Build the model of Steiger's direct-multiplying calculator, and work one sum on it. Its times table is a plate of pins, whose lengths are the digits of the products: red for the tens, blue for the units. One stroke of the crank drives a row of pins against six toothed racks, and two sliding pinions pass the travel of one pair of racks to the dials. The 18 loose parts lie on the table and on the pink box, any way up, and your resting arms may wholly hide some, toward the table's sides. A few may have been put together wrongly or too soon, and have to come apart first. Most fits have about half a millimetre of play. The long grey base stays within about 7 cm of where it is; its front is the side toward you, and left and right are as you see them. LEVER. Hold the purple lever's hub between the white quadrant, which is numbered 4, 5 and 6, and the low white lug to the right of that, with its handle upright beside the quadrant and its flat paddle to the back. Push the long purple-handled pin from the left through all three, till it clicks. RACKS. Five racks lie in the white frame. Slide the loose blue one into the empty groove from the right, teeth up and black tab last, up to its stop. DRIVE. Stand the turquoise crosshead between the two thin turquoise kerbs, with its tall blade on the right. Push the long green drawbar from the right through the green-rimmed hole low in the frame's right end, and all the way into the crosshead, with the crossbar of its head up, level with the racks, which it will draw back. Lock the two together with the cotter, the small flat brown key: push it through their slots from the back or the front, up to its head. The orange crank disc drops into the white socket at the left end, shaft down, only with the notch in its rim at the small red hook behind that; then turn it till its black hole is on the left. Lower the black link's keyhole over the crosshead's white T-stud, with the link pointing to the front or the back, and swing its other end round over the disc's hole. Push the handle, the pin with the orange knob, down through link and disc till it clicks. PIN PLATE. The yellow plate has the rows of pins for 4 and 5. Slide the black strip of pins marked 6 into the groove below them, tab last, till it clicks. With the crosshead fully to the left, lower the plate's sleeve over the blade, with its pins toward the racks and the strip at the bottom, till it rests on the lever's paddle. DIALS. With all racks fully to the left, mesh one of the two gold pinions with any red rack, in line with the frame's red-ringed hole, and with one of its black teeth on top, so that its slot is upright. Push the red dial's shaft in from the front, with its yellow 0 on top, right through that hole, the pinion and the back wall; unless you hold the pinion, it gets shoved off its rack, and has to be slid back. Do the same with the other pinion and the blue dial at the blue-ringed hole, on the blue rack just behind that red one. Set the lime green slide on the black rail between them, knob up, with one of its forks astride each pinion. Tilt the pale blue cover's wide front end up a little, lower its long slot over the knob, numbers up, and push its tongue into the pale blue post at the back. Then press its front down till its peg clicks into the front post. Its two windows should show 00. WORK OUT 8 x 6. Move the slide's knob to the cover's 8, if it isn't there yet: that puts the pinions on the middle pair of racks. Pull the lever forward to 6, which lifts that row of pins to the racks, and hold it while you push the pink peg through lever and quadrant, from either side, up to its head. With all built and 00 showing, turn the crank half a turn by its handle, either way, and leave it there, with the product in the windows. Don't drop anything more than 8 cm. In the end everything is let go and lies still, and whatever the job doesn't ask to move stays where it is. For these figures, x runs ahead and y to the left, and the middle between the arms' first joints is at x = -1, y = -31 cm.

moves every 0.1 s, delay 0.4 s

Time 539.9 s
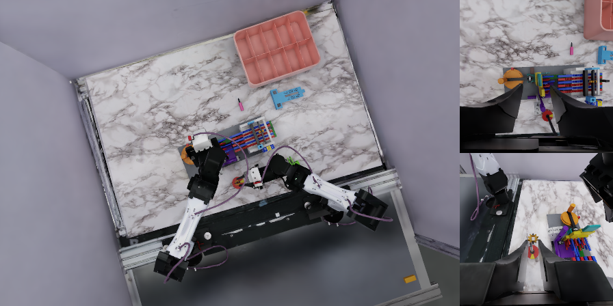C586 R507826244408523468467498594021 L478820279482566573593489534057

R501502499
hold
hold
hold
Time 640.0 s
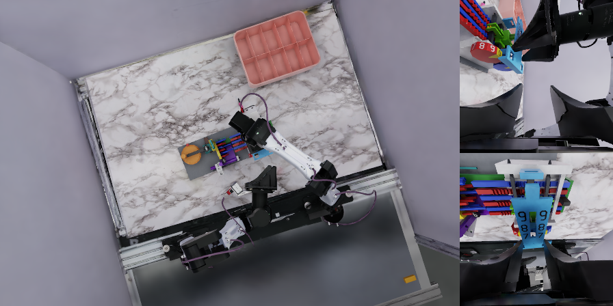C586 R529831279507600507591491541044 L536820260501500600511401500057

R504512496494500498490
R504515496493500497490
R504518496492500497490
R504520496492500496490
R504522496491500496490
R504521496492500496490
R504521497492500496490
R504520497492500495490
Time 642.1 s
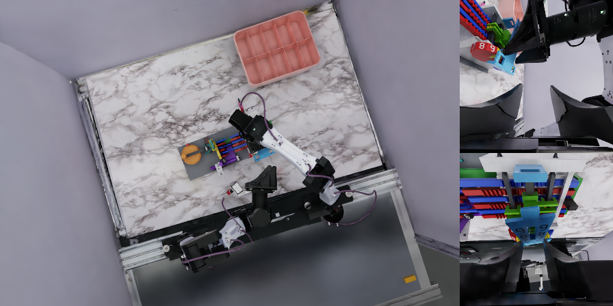C586 R530836278510599499591491541044 L536820260501500600511401500057

hold
R501499499500500500514
hold
R500498500500500500496
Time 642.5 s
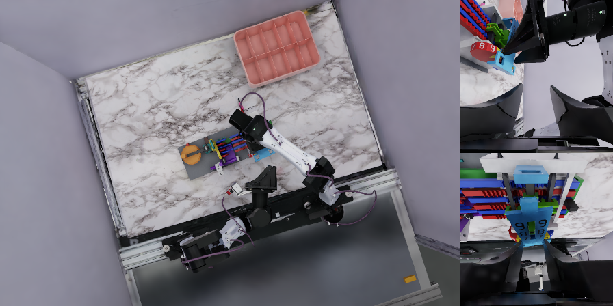C586 R530837278510600499591492541044 L536820260501500600511401500057

R498496501501500501487
R498496501501500501490
R498496501
R499496501
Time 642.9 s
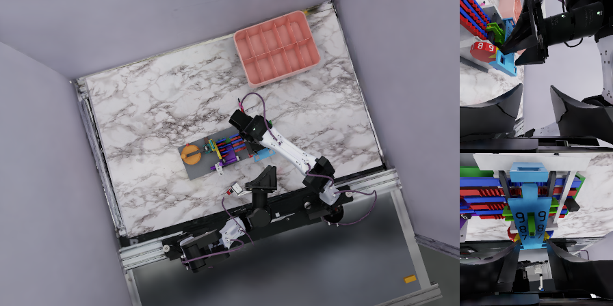C586 R531838278511599498591491541055 L536820260501500600511401500057

R499496501
R499496501
R498497501
R498497501
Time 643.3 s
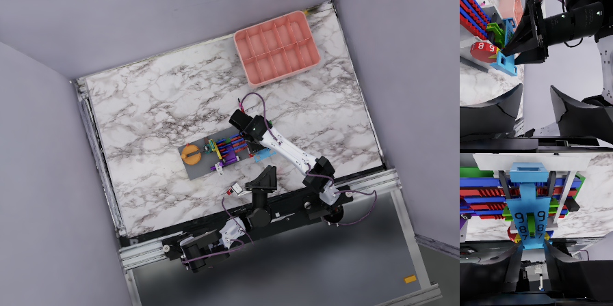C586 R531838278510599498591491541044 L536820260501500600511401500057

R499497501
R499497501
R500498501501500500506
R500498500501500500506
R500499500500500500505
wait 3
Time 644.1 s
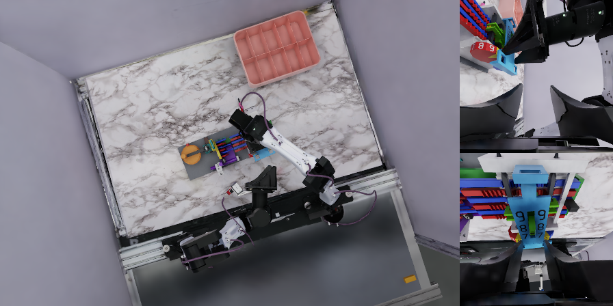C586 R530837278510600498591492541047 L536820260501500600511401500057

R501499500500500499505
R501498500500500499505
R500496500500500500507
R500495500
R501497499
hold
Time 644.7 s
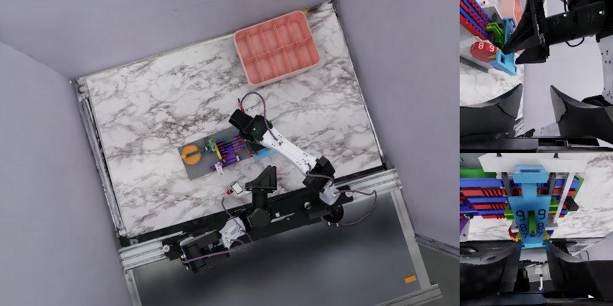C586 R530836278510600498591492541054 L536820260501500600511401500057

hold
hold
R498501502503500501500
R495502504505500503500
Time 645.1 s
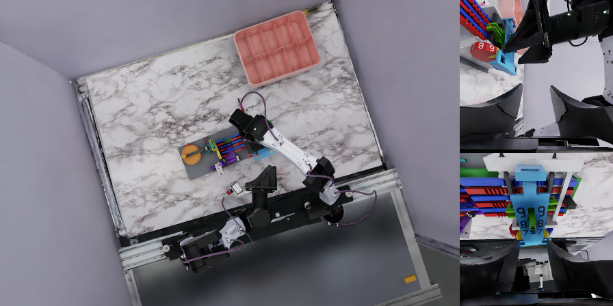C586 R530835278509600499591492541057 L536820260501500600511401500057

R494502506507500505500
R494502507509500507500
R495500506510500507500
R494498507511500508500
R493497508512500509500
R493499507511500508500
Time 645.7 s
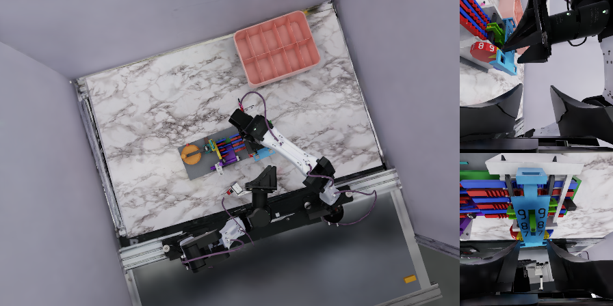C586 R530836279508600500591492541057 L536820260501500600511401500057

R493500507511500508500
R493499508511500508500
R493500508512500509500
R493499509512501509500
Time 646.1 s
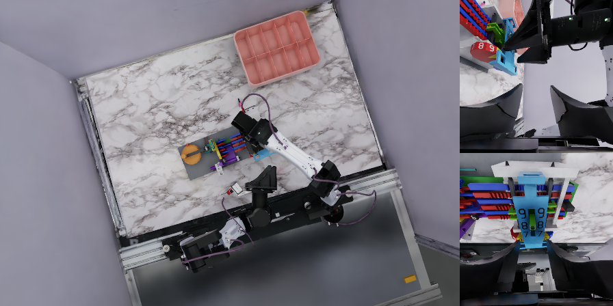C586 R530835279502600508591495541057 L536820260501500600511401500057

R492499509512501509500
R491499509512501509500
R493504507510501508500
R495507506508501506500
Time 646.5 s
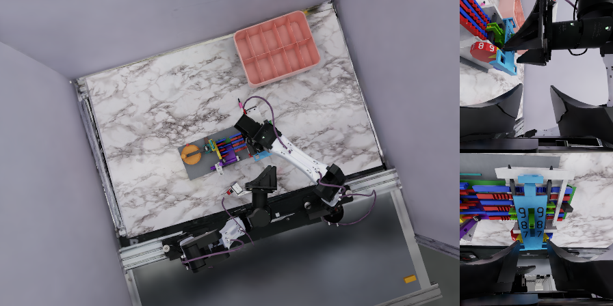C586 R530836280497599514591497541057 L536820260501500600511401500057

R496508505505501505500
R496508504504501503500
R496505503504501503500
R497503503504501503500
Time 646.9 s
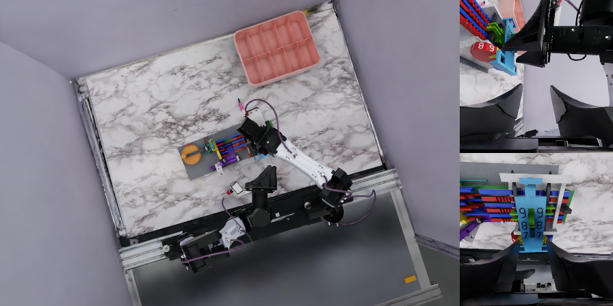C586 R530836280492598520591498541057 L536820260501500600511401500057

R497501503504501503500
R497500503503501502500
R497500503503501502500
R497499503503501502500
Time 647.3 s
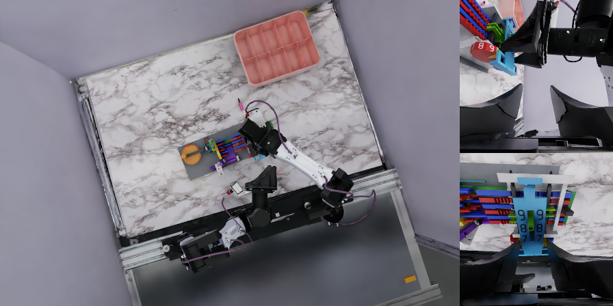C586 R530838280492597521591499541057 L536820260501500600511401500057

R497500503503501502500
R498499502502501502500
R498500501
hold
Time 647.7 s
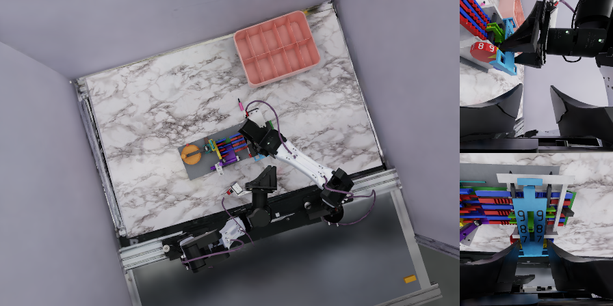C586 R529839281492597522591499541057 L536820260501500600511401500057

hold
hold
hold
R501501499500500500460
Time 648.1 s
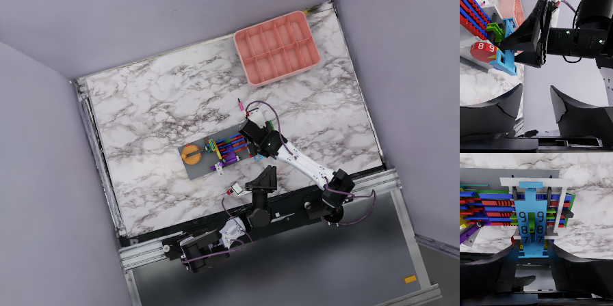C586 R529838281490597524592500540057 L536820260501500600511401500057

R501501500500500500460
R501500500500500500460
R500500500500500499460
R500500500500500499460
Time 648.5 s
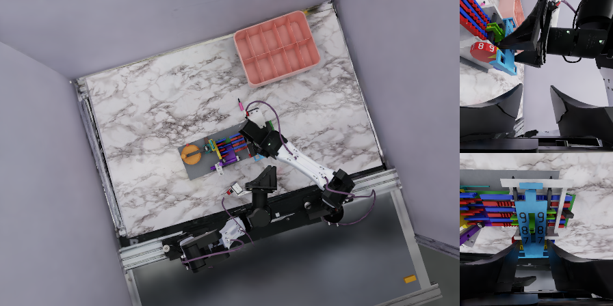C586 R529838281490597524592500540052 L536820260501500600511401500057

R500500500500500499460
hold
hold
hold
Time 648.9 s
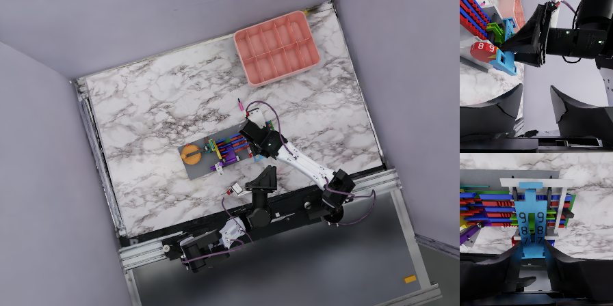C586 R529838281490596524592500540044 L536820260501500600511401500057

hold
R502498498497501499490
R504497497495502498490
R503495497493502498490
R502495498493502498490
R501497498491502498490
R502499498490501497490
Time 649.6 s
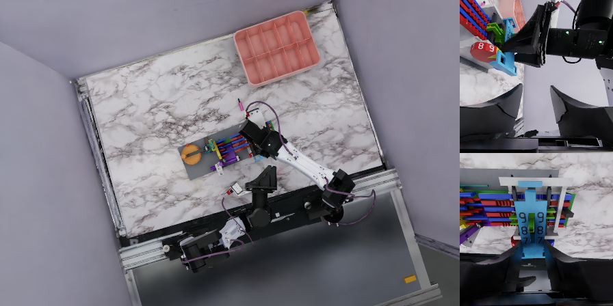C586 R529838281491597524592499540044 L536820260501500600511401500057

R501500498490501497490
R502499498490501498490
R502499498490501498490
R502498498490501498490
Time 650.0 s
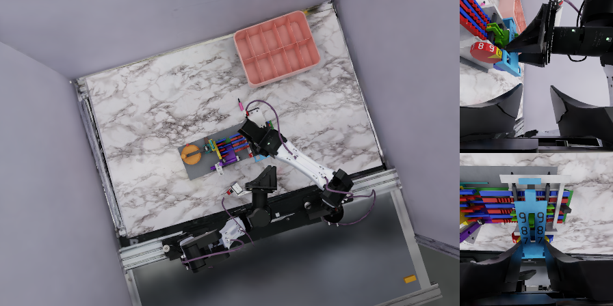C586 R529835280493598520592498539044 L536820260501500600511401500057

R500499500491500499490
R499500501493500499490
R499502500494500500490
R500502500495500500490
